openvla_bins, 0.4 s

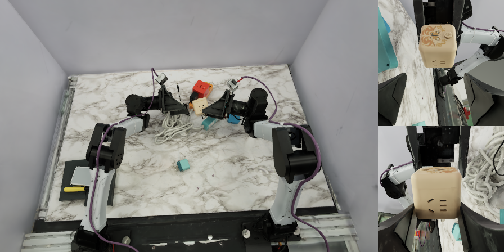R 69 -60 853, -96 -22 16, 14 11 98, 58. L -21 -72 868, 99 -11 -12, -13 -10 -99, 83. Camera 889, -1 -45 -89

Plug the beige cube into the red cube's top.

128 128 128 128 128 128 46 143 124 127 128 128 129 239
